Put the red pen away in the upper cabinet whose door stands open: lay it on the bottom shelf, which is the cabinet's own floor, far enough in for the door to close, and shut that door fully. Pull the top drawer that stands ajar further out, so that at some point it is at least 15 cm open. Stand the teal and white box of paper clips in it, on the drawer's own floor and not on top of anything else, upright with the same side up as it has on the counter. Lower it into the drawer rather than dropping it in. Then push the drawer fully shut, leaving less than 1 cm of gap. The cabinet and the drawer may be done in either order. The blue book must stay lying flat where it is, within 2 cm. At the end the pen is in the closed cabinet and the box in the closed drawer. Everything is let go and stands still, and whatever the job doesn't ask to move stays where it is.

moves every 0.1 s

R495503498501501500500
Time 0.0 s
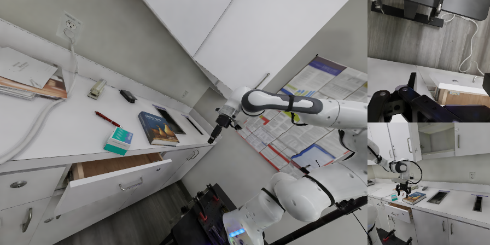C517 R581548385508596474447482417088e664441333

R490505495
R476512490504503501486
R463518484506504502486
R448526477508506503474
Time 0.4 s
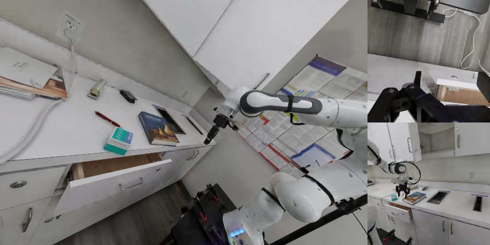C517 R575551383506597478446485417075e662441334

R440530472510507504484
R435533470510508504471
R433534470510508504480
R433535472510509504474
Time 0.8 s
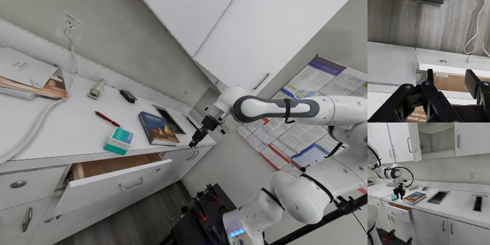C517 R556561373501599488441491419046e653441336

R432534475510509504484
R430534476510508505471
R428534476510508505479
R429538476509508505476
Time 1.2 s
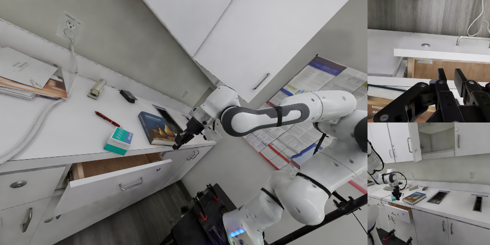C517 R538571365495600500436497423017e639444341

R430543476509508505486
R439554481506506504484
R447563485504505503492
R460566493502504502500
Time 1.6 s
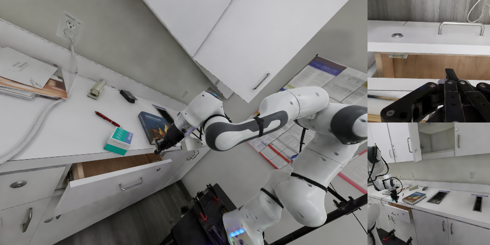C517 R523586358492599507433499426000e622451345

R469566499502503501500
R478555503
R484544503
R490529501
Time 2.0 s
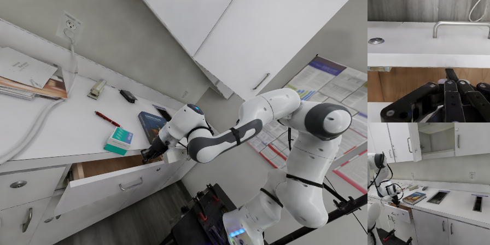C517 R519603357492599507432500427000e610460348

R495518498
R500507494
R505501491
R514499483
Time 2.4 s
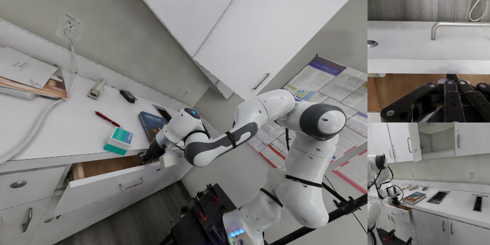C517 R518607356491599508431500427000e607462348

R523499476
R537499465
R549499455
R555498451
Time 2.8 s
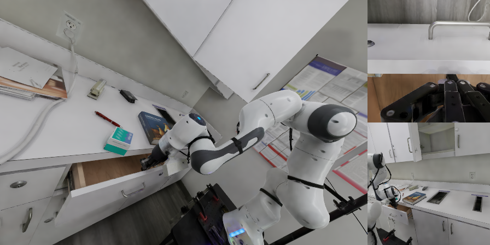C517 R524607349490599509431500427000e609460345

R558498449
R550498459
R540498469
R527498482
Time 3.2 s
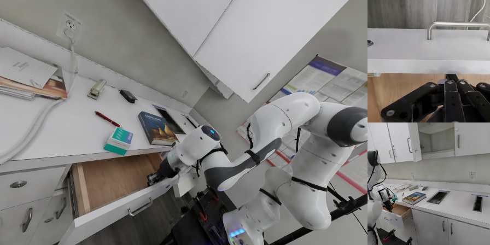C517 R536607337492599508432500427000e614456339

R516498492
R510498499
R507498501
R507498501
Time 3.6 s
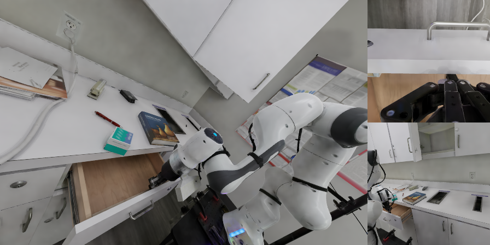C517 R537607336491599508431500427000e615455339

R507498501
R506498501
R505498500
R504498498
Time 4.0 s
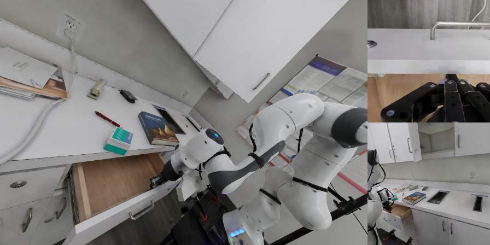C517 R539607337491599509431500428000e616454338

R502498498
R501498498
hold
hold
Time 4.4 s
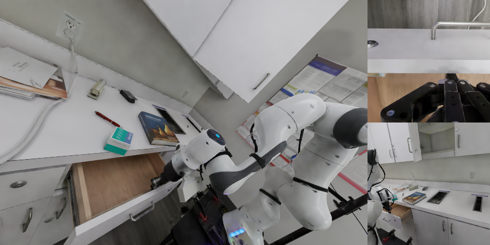C517 R539606336491599509431500428000e616454338

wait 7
R498494500499501500500
R498489500499502500500
R498473502498505499514
R498459505498508499512
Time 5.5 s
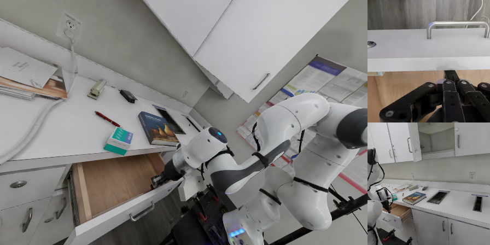C517 R538603335491599508428499430007e619452338

R496441508498511498522
R494428510497512498513
R481425511497514498528
R469428512496516498520
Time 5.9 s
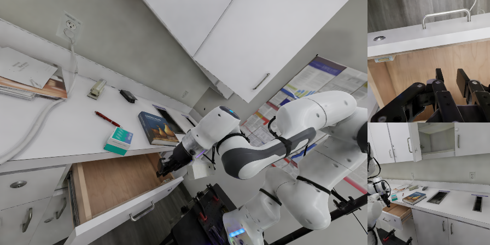C517 R535583337493600506419498442028e631447337

R452444513496516498531
R438460513495517497526
R427478513495517496530
R418492513495517496521
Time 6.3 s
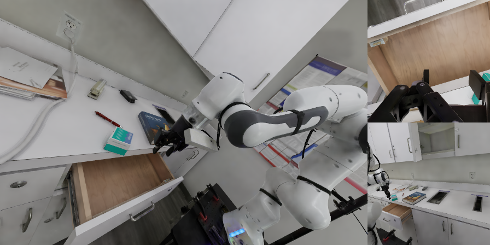C517 R521566340494600505410497456062e630447337

R413502514495517495525
R411507515495517495515
R418516515495515495519
R425523513496512496512
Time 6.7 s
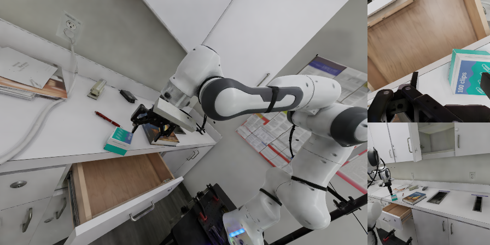C517 R500565343498600502405498470086e614456340

R443528510497508497505
R458528507498505498500
R473521505498503498500
R483513505499502498500
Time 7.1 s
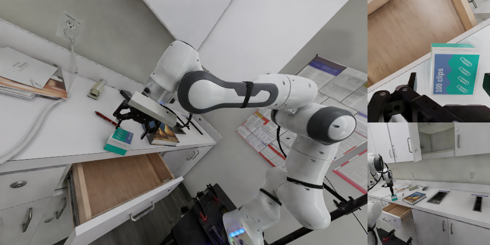C517 R490571344499600501403499474088e604464342

R489507505
R492504506
R494505506
R494506506
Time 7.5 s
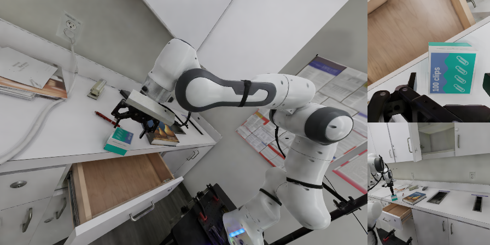C517 R488571344500600501403500475088e602466342

R495507505
R496506503
R497503501
hold
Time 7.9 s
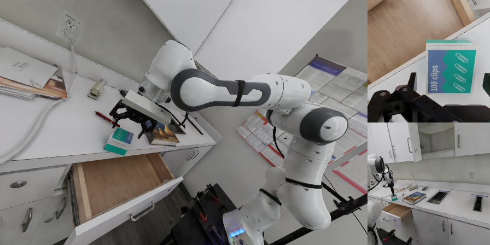C517 R487573345500600500403500476088e601468342

hold
R501498500
R502499500
R502499500
R502499500
R502499500
R502499500
R502499500
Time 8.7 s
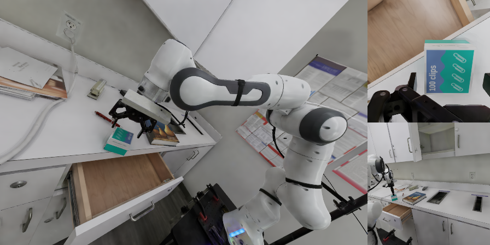C517 R487573345500600500403500476088e600468342

R502499500
R500502499
R497505498
R496511498
R495517499
R495517500
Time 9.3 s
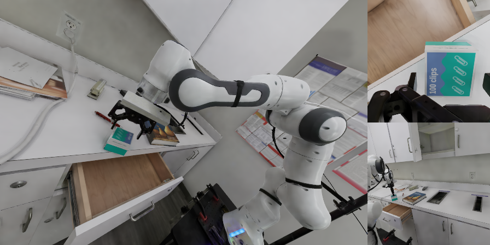C517 R487575345501600500403501475088e600468342

R494518500
R494517500
R493516500
R493515500
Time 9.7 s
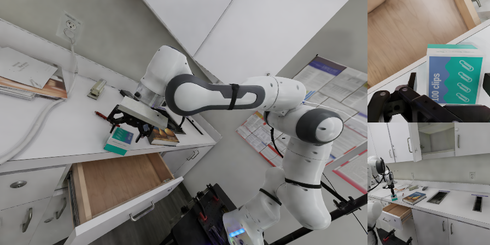C517 R488578345503600500403503475088e599470342

R493513500
R494513500
R495514500
R495514500
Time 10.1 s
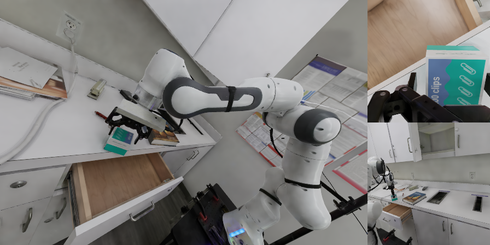C517 R488581345503600500403502475088e598471342

R495512500
R495509500
R495506500
R495505500
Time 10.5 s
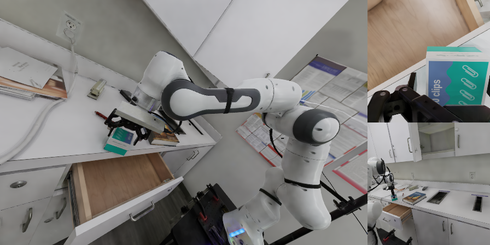C517 R488582345503600500403503475088e597471342

R495505500
R495505500
R496505500
R498504500
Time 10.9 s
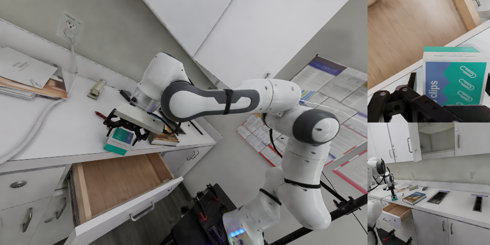C517 R487583344501600500403501475088e597471342

R499502501
hold
hold
hold
hold
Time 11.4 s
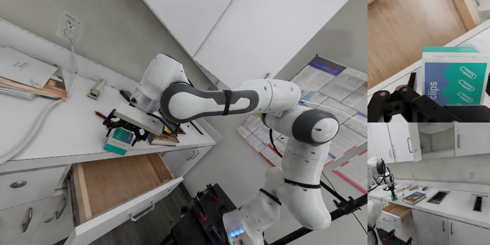C517 R486583345500600500403500475088e597472342

R500499501500500500460
R500499501500500500460
R500499501500500500460
R500499501500500500460
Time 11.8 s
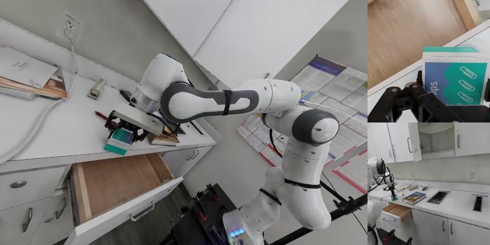C517 R486583345500600500403500475071e597472342

R500499500500501500460
R500499500500501500460
R500499500500501500460
hold
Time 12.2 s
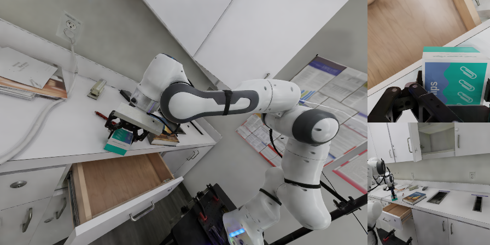C517 R486583345500600500403500475071e597472342

hold
hold
hold
R500494500
R500490500
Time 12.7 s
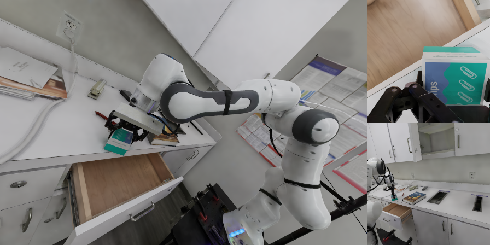C517 R486583345500600500403500476071e597471342

R502478499500499500490
R504467498
R515469492500494499490
R527475486500490499490
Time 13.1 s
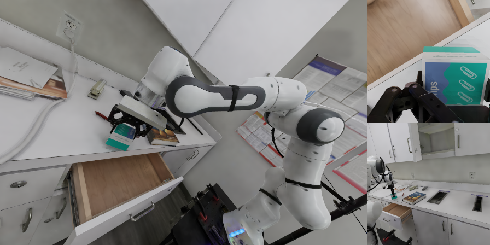C517 R486577344498600500403498475071e600468342

R545488476500484498490
R559499470500479498490
R561504470500478499490
R560506472500479499490
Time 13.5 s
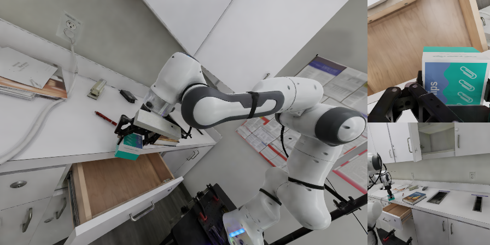C517 R498577336500600500409500459071e607461340

R548503480500483500490
R537500487499486500490
R523497493499491501490
R514496497499494501490
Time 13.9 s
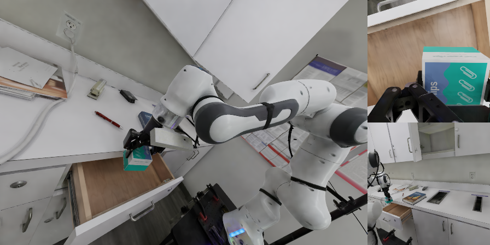C517 R508578332501600501414501450071e612457338

R508496498499496501490
R505497499499496501490
R504497499499497501490
R503497499
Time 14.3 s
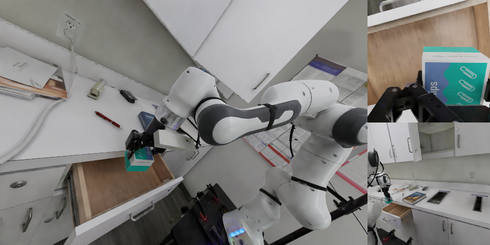C517 R509578332500600501415501447071e614456338

R502498499
R501498498
R501499498
hold
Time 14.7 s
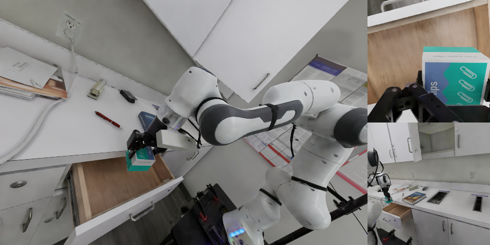C517 R510577332500600501416500447071e615455338

hold
hold
hold
hold
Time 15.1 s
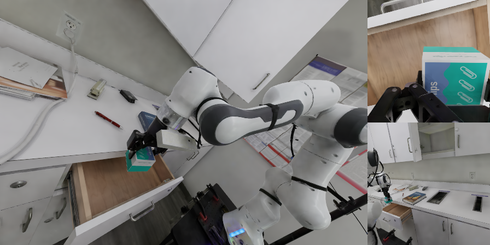C517 R510577331500600500415500447071e615455338

R499505500
R499510500
R499521500
R498532500
R496549501
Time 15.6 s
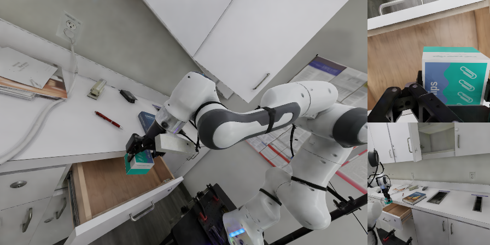C517 R510581331499600499415499447071e613456339

R495562502
R494573503
R493580504
R493576504
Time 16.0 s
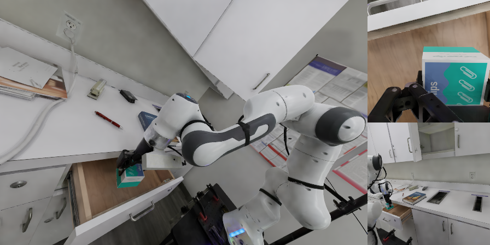C517 R511600331500600497416498446071e605463340

R492571503503500499490
R490557502503501500490
R488545502503501500490
R488533503504501500490
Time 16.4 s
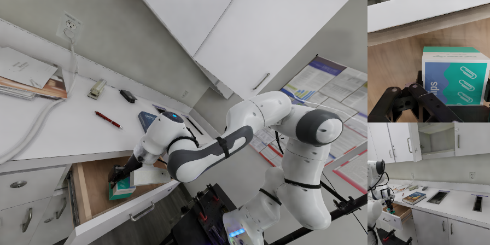C517 R512616331500600496416498446071e597472341

R490525503504501500490
R491520503504501500490
R493518503504501500490
R493515504504501500490
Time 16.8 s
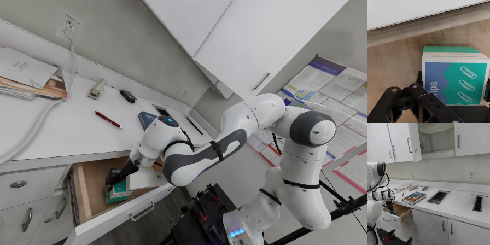C517 R511621331500600496416498446071e595475341

R493512504504501500490
R493510504504501500517
R493508503504501500517
R493508503504501500517
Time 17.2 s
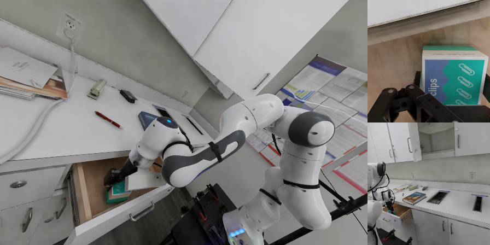C517 R511622331500600498416499446081e594476340

R495507502503501500511
R497507501
R499505501
R500502502
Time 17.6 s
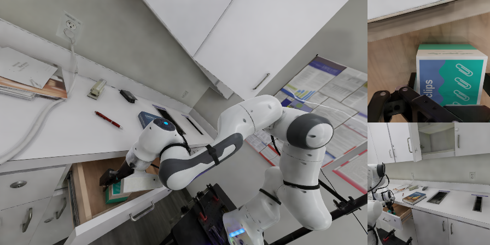C517 R509624331500600500415500447088e593477339

hold
R501498501
R502498500
R502498500
R502498500
R502498500
R502498500
R502498500
R502498500
R502498500
R502498500
R502498500
R502498500
R502498500
R502499500
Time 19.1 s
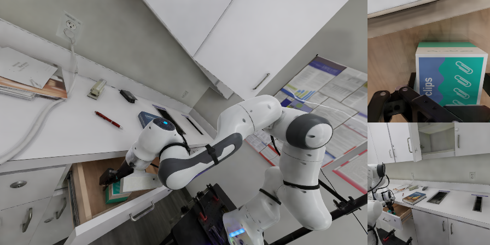C517 R509623332500600500415500447088e593477339

R503499499
R502500499
R502500499
hold
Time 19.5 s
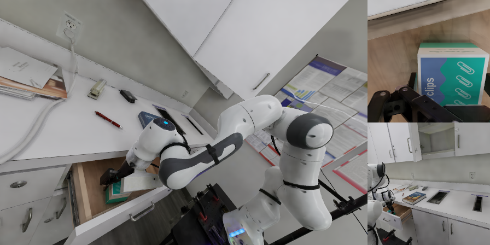C517 R510623332500600500415500447088e593477339

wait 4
R500494500
R500488500
R501471500
R503456500
R506439498500500500489
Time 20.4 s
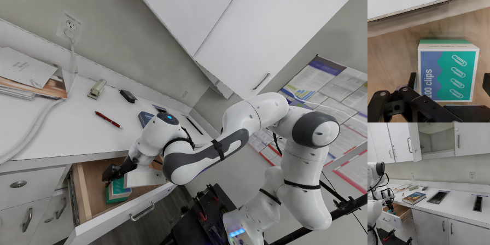C517 R509616332500600500415500447087e596472339

R509428496500500500489
R518434487500498500475
R525443480499496500484
R539464465499491501464
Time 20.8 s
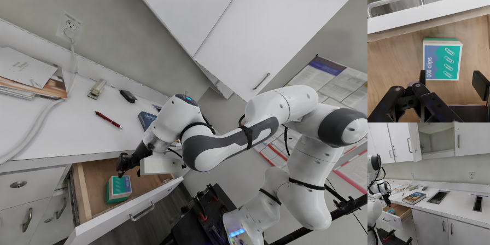C517 R512596328500600501417500445062e607461337

R550480455500487501474
R557494448501484501462
R557499445501483503472
R546510454502485504468
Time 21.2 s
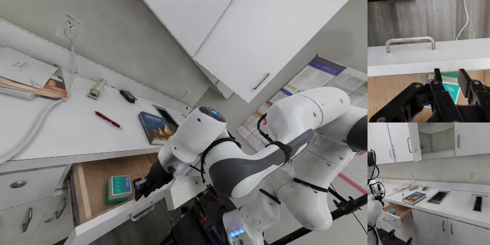C517 R529594312501600502426502432024e616454333

R535519464502488505478
R517532481502494505482
R503543491501498506491
R486538504501500505493
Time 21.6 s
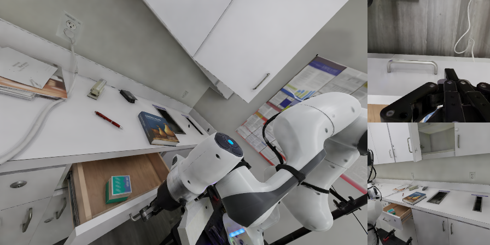C517 R538601306498600505433502426001e617454330

R475531512500501504500
R470520514500502503500
R467511513499501503500
R468507510499500503500
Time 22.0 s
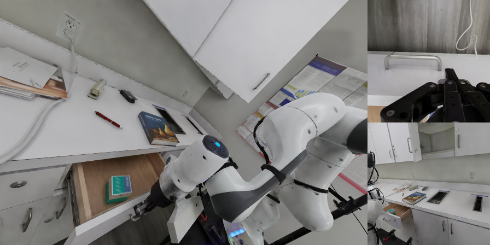C517 R534606311497600505432502427000e612457331

R470506510
R468506514501500504500
R464507519503500505500
R453506531505499508500
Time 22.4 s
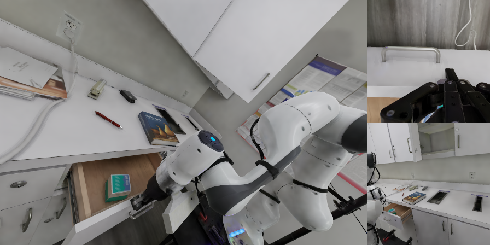C517 R530605314495600506432501426000e610458332

R441505542508500510500
R432504550509501513500
R427503554510501514500
R430503550509501513500
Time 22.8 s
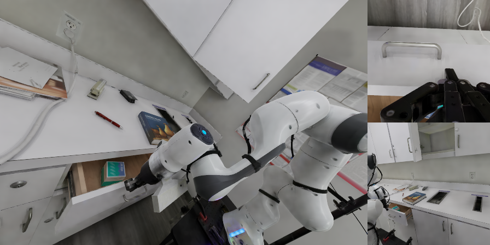C517 R517605327487598514433502426000e607461331

R436503544508501512500
R445504533506501509500
R453504525505500508500
R460505517503500506500
